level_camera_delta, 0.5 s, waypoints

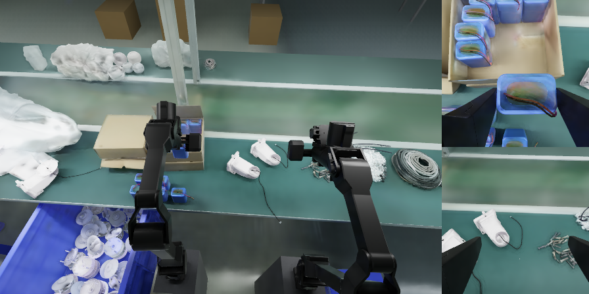R 306 575 456, 3 61 79, 100 -1 -3, 86. L -155 640 508, 1 85 52, 100 0 -2, 53. Camera 876, 1 79 62, 100 -1 0

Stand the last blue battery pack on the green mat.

R500500500 L486616443501503500482
